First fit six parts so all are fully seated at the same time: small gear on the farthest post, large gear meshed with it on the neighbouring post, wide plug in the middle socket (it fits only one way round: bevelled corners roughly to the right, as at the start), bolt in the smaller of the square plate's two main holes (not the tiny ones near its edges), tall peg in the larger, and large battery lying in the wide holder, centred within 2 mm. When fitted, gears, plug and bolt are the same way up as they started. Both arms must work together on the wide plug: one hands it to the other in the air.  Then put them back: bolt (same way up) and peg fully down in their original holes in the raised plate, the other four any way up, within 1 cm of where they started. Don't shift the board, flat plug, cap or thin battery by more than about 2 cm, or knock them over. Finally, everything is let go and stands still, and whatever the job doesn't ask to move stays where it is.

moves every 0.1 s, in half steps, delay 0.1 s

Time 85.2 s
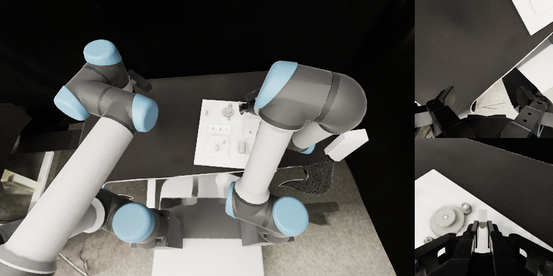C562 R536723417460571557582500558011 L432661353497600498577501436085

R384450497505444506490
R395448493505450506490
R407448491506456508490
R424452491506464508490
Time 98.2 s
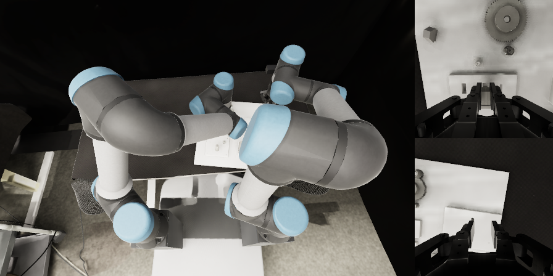C562 R567699401500600508600500504025 L511725390500600499599500490012

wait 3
L500502500
L500504500
L500508500
L499508498
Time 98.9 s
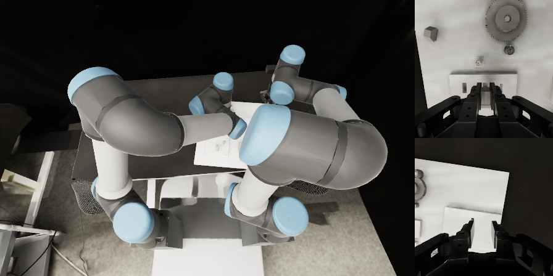C562 R567699401500600508600500504025 L511725390500600500599500490012

L499510498
L499510498
L499510498
L499510498
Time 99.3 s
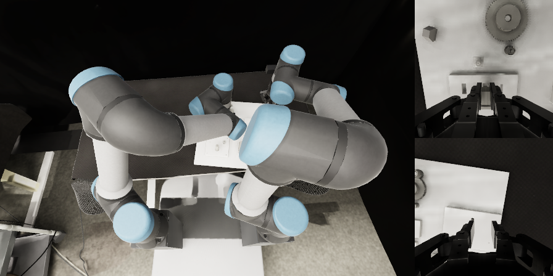C562 R567699401500600508600500504025 L511726390500600500599500490012

L499510498
L499510498
L499510498
L499510498
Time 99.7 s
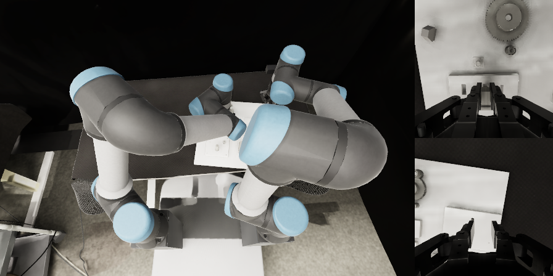C562 R567699401500600508600500504025 L511727390500600500599500490012

L499510498
L499510498
L499510498
L499510498
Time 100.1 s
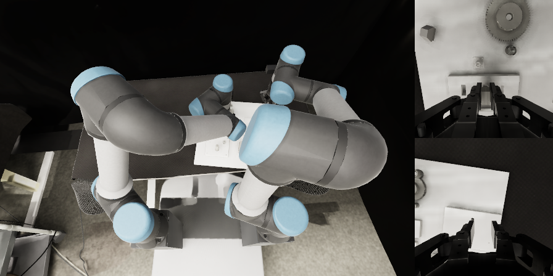C562 R567699401500600508600500504025 L511727390500600500599500490012

L499508498
L499508498
L499506498
L499506498
L499504498
L499504498
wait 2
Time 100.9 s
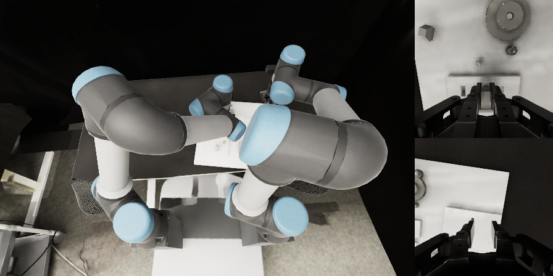C562 R567699401500600508600500504025 L511728390500600500599500490012

hold
L499508498500498500490
L499512498
L500512500
L500510500
L500506500
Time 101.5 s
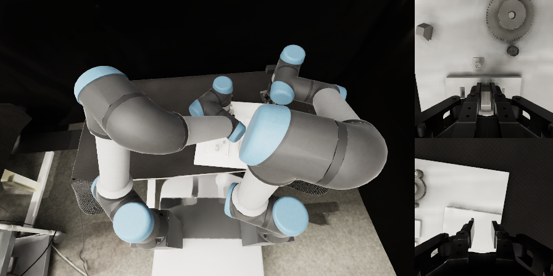C562 R567699401500600508600500504025 L511730390500600500600500491012

hold
hold
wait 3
L500502500498500501514
L500500500498500501511
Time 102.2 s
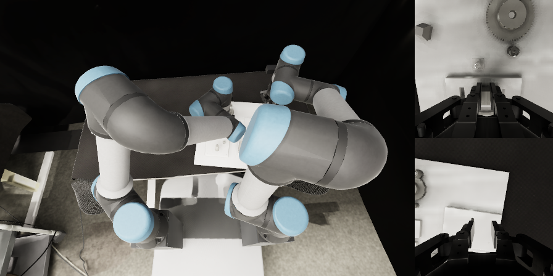C562 R567699401500600508600500504025 L511730390500600500600500491012

L500500500500500500511
hold
L501486502
L501474502
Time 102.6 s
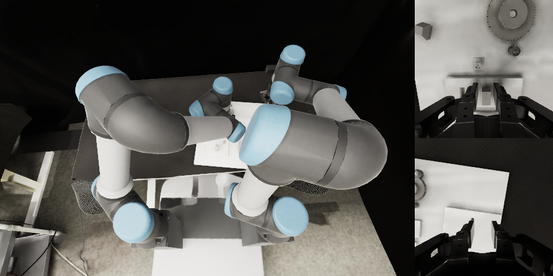C562 R567699401500600508600500504025 L511730390500600499600500491023

L501464502
L501466502
L502476503
L502486503
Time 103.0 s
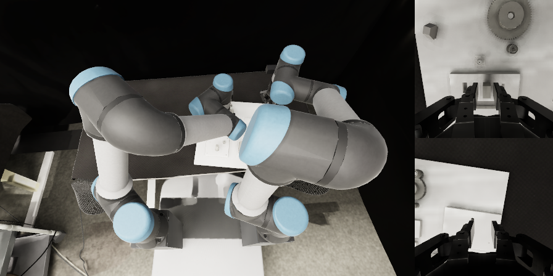C562 R567699401500600508600500504025 L510726390499600499600500491023

L504492505
L502492503
L502492503
L502494503
L501496502
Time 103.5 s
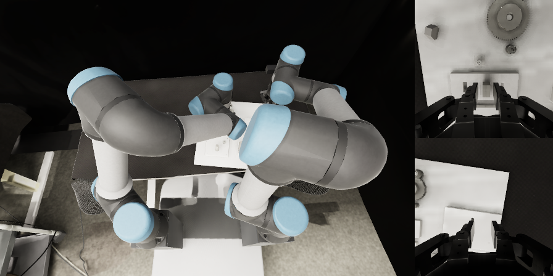C562 R567699401500600508600500504025 L511725390500600499600500491023

hold
hold
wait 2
L484488502
L438458505502498499500
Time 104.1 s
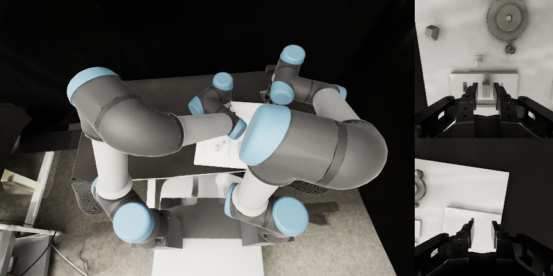C562 R567699401500600508600500504025 L510724390500600500600500491023

L376422503504496499500
L320396494509496498500
L289388474510496500500
L283396453510496500500
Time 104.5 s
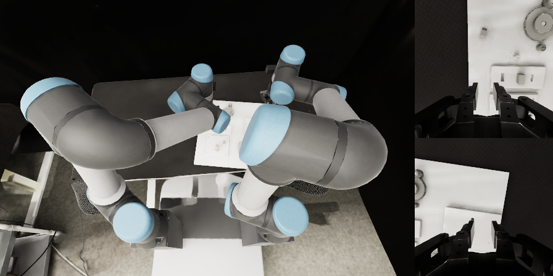C562 R567699401500600508600500504025 L487710390501600503600499493023

L304414440508494501500
L342440441507496502500
L399466455
L454488477
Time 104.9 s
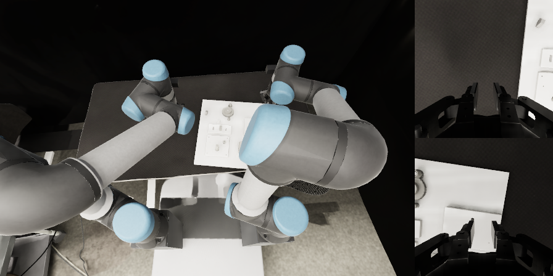C562 R567699401500600508600500504025 L454695381500600509600500496023

L488500491
L498504497
L499504498
L500504497
L500504497
hold
